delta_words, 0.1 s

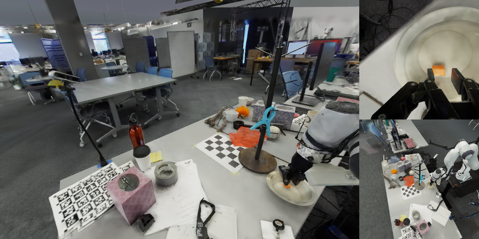R 398 499 393, -1 98 18, -100 -1 4, 32. Camera 542, -3 45 89, 100 7 0

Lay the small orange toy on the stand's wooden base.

R left 1 down 24 away 11 tipaway 1
